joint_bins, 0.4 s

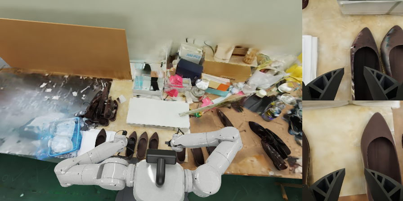R joints -6 -48 -38 -122 144 -11 -60, 284 -126 97, 21 -3 -98, -12 -99 0, 34. L joints 97 -19 -58 -130 -102 30 57, 295 253 111, 36 0 -93, -3 -100 -1, 43. Camera -88 36 1347, 53 3 -84, 8 -100 1

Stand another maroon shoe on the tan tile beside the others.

129 133 126 127 126 129 129 96 129 130 127 127 129 126 127 125
